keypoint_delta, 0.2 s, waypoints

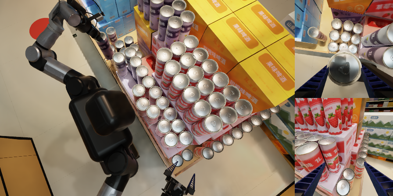R 201 919 -122, 56 24 79, 81 0 -58, 103. L -305 892 675, 34 91 22, 64 -6 -76, 78. Camera 1145, 0 96 28, 100 0 0

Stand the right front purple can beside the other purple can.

L488505553493501533483502489
